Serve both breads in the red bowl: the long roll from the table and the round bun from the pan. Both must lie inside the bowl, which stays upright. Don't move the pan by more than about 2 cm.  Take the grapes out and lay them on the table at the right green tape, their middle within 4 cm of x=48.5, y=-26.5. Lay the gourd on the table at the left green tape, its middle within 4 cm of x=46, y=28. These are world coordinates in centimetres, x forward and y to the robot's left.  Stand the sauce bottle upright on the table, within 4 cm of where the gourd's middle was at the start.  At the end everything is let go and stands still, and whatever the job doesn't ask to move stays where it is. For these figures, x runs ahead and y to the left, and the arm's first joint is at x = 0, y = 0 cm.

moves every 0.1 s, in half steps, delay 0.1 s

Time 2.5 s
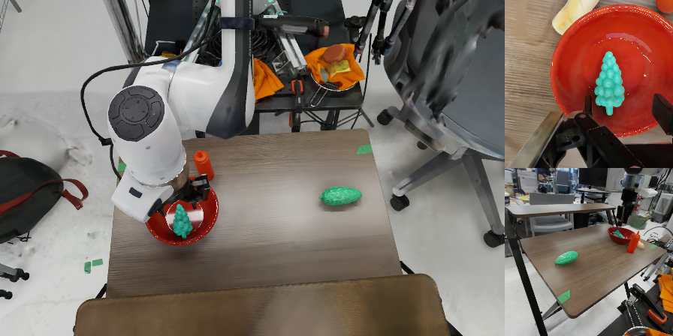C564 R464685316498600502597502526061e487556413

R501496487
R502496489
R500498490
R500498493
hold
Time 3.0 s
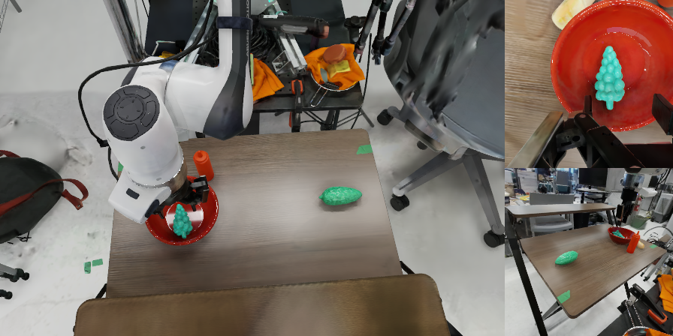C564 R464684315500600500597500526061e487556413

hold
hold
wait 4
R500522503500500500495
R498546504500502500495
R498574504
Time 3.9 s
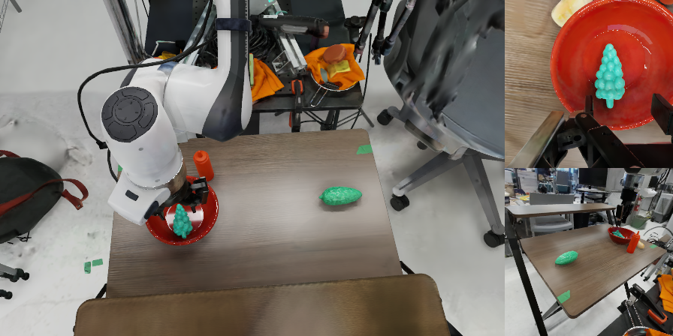C564 R464685314500600500597500526058e486557412

R496594498498504501500
R495586494
R496570491
R496544488
R497526485
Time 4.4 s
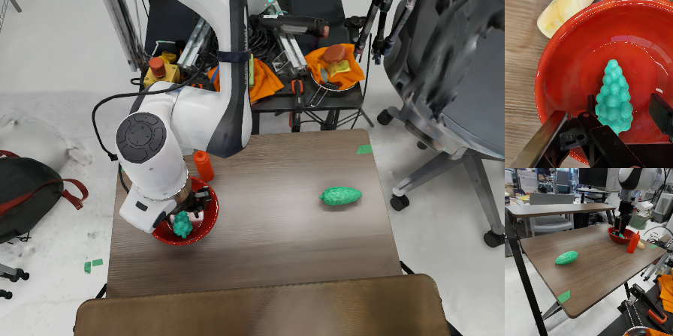C564 R464700317500600502597499525056e486564408

R497510485
R498504487
R497502490
R499502491
R498502494
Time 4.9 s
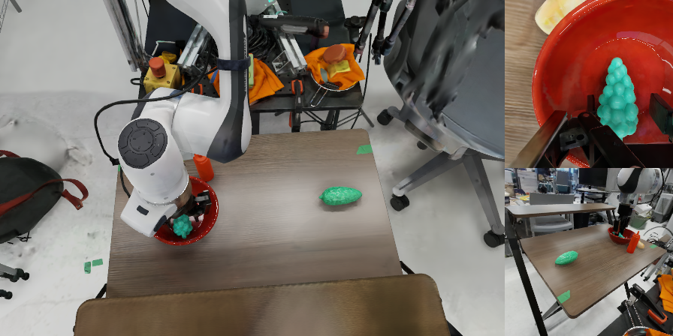C564 R464702315500600501597500525056e485566407

hold
R500502500500502500460
R501500502500500500460
R501500502500500500460
R501500502500500500460
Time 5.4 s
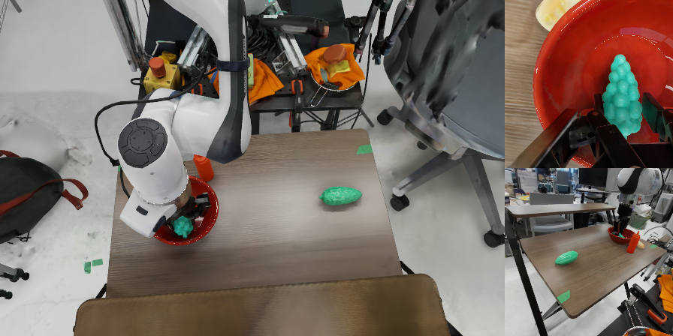C564 R463702315500600500597500524042e485566407

R501500502500500500460
R500500503500500500460
R500500503500500500460
hold
R500480503
R498460504
R487418519500502500490
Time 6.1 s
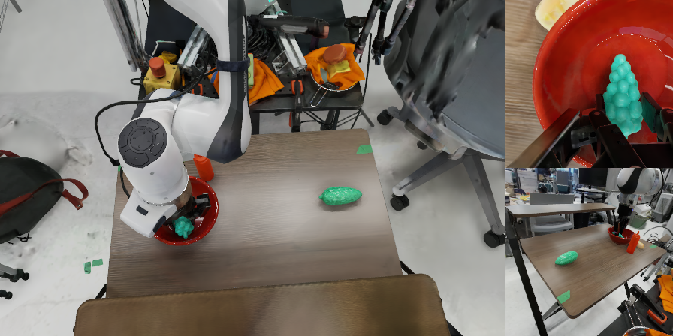C564 R464702314500600500597500524040e485565407

R476382535
R450376581503512500490
R429384620506520501490
R413422652507532500490
R408458670507542500490
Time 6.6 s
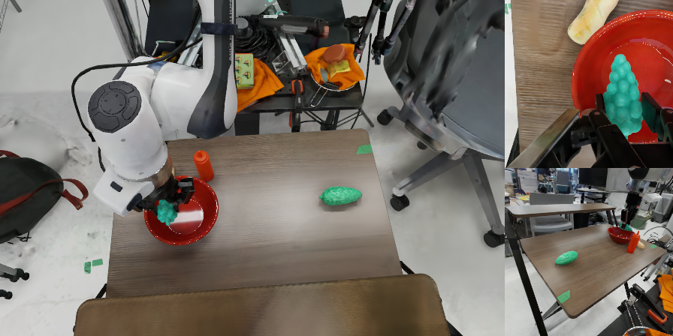C564 R455687319499600498598501517040e483556414

R411496671506550498490
R415520663502552499490
R429546640500552497490
R441562619499550498490
R462564584500542500490
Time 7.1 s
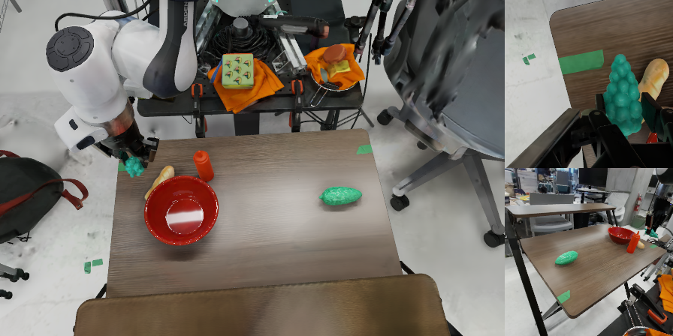C564 R437689344500600501599500489040e479547423

R475564555500532500490
R490554527500520500490
R495546511500512500490
R500532503
R500522497
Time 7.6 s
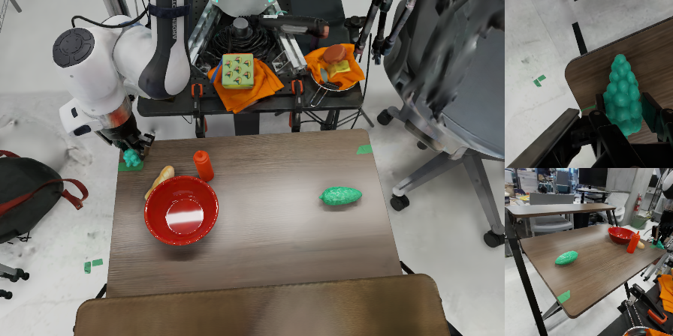C564 R432701357500600501595500470040e475550421

R499510496
R498504494
R497500492
R497500492
R497500492
R497500492
R496500495
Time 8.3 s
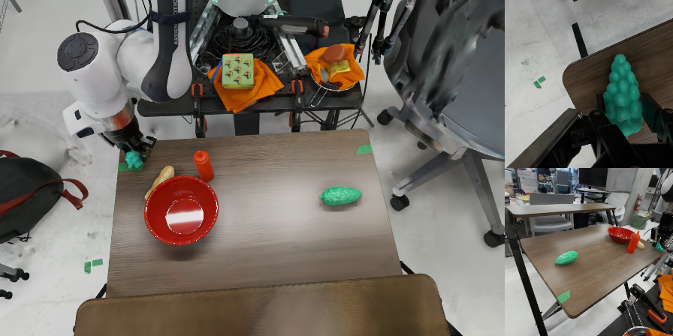C564 R432703357500600501595500469040e475551420

hold
R499502498500500500524
R500502500500498500524
R501500502500498500524
R501500502500498500517
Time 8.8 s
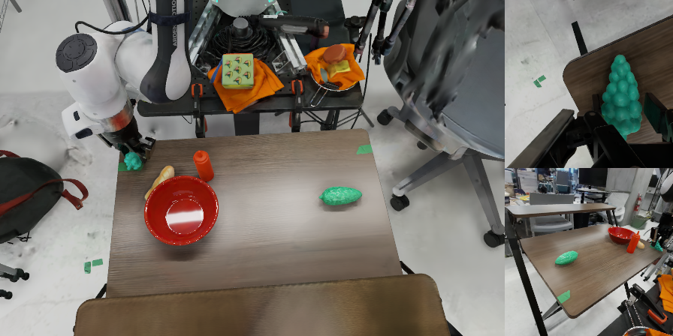C564 R432703356500600500595500468052e475552419

R500500500500498500508
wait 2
R500476500
R503454500
R521414492499502498485
R542378490499506496485
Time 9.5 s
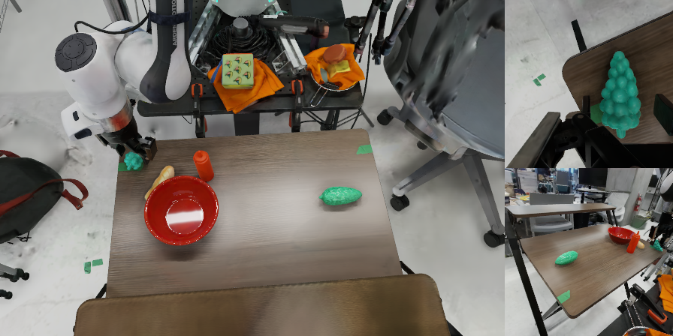C564 R432702355500600499595500468063e475551420

R576392482497516485489
R604420479495524476500
R602464488496524478500
R589496497500520483500
R562512507502512489500
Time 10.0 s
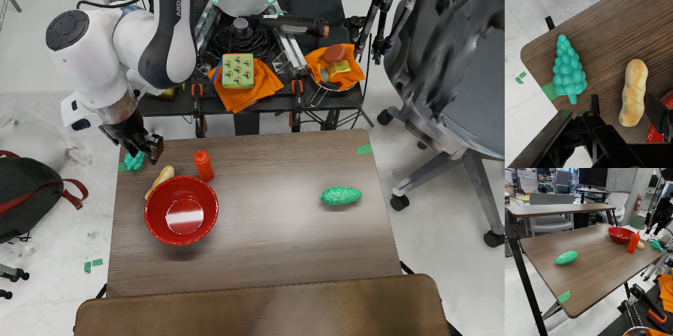C564 R444688347509599494591489460050e478544426

R540514511503508493500
R520510510503506498500
R510506510
R506502508
R506500508
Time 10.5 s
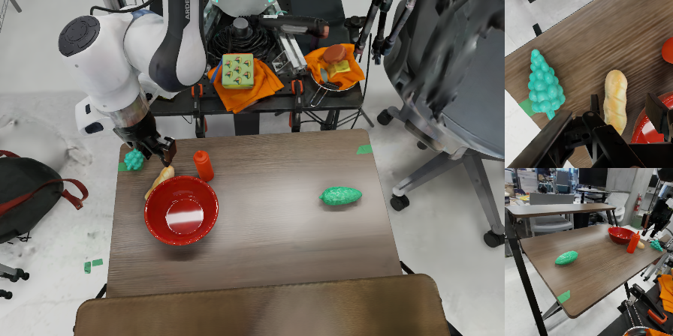C564 R449690347513599494590486458050e479544426

R506500508
R506500508
R506500508
R505500506
R504498505
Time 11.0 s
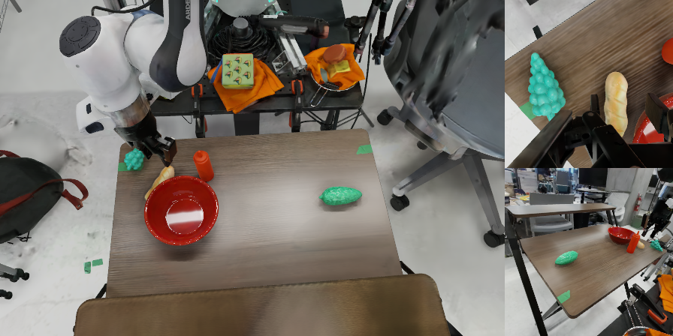C564 R450691348513599494589486456050e479544426

R501496502
R498496501
R497496502
R497496502
R498496501
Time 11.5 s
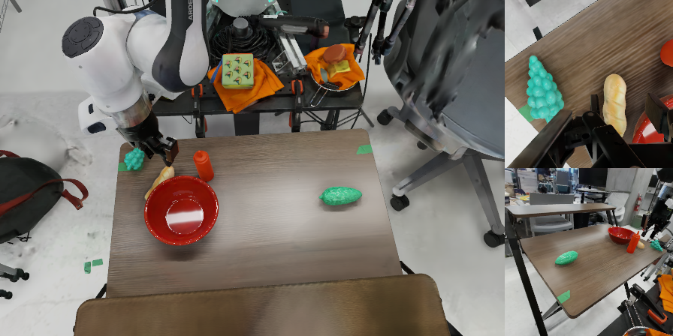C564 R450691348513599495589486456050e479544426

R498496501
R501496502
hold
hold
hold
hold
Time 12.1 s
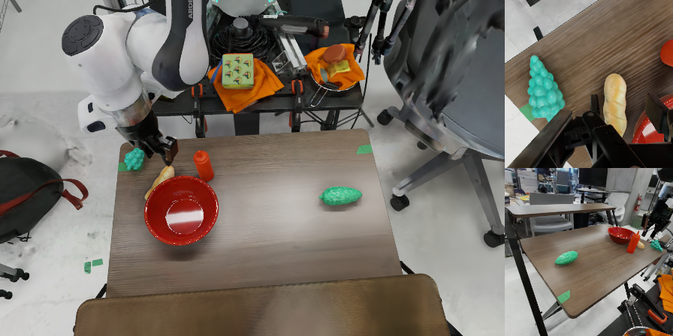C564 R450690348513599494589486456050e480544426

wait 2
R500522497500496500500
R503542493500494500500
R507564490500492500500
R509586486500490500500
R508584484499492498500
R503576480
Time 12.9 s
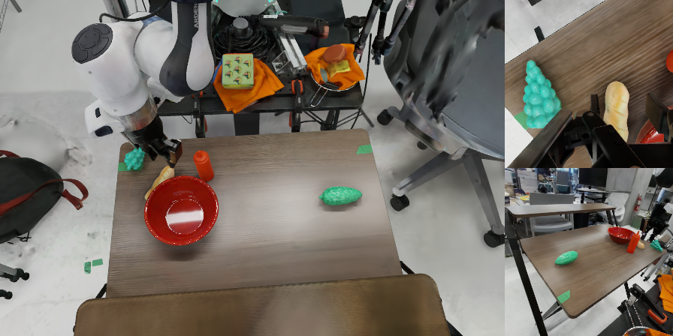C564 R452696349511599495590488458050e479546423

R499556478
R496542478
R496528478
R496522478496500495500
R498518480
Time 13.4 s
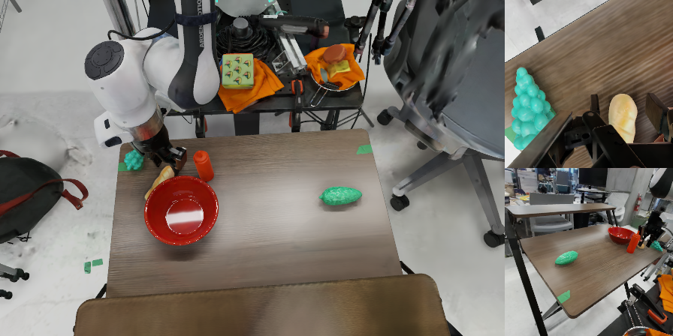C564 R452703349511599496591489460050e478551419

R499516481
R499518481
R500518483
R497518485498500497460
R497514490498500497460
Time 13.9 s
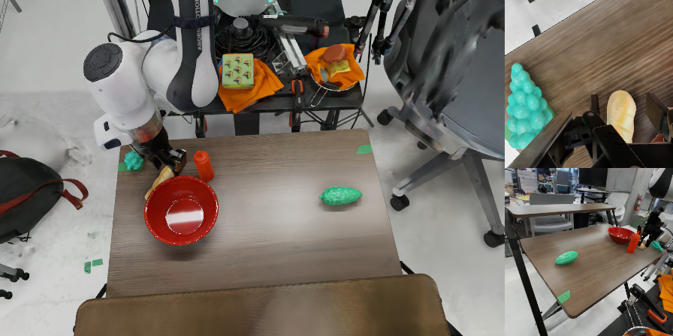C564 R452704347512599495591487460048e478552419

R498508494499500498460
R500502497500500500463
R502498499500500500473
R502498503500500500476
R502498503500500500476
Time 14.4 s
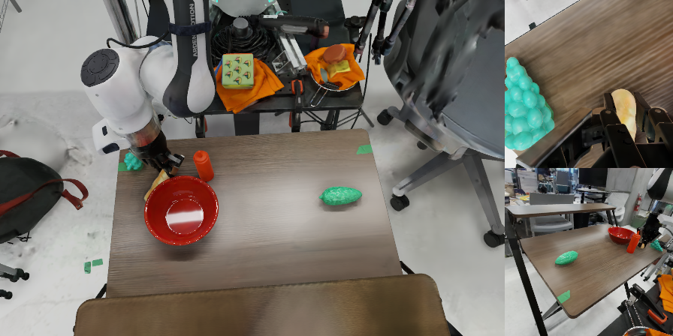C564 R452705346513599494591486460024e476553417

R502498503500500500476
R502498503
R501498504
R501498504
R501498504
R501498504
R501498504
R501498504
R501498504
R501498504
R501498504
R501498504
R501498504
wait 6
R492480503
R483460507
R473416510
